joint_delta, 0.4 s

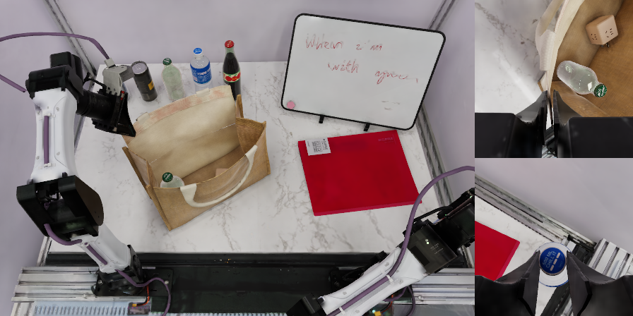R joints -60 25 36 -37 -1 0, 117 -486 201, 49 -76 -43, -84 -54 0, 29. L joints 13 97 103 -82 34 33, 329 301 240, 31 -50 -81, -47 -82 33, 7. Camera -157 -1 970, 48 4 -87, 1 -100 -4

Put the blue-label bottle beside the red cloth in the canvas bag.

R499538575462499501471 L500500500500500500493
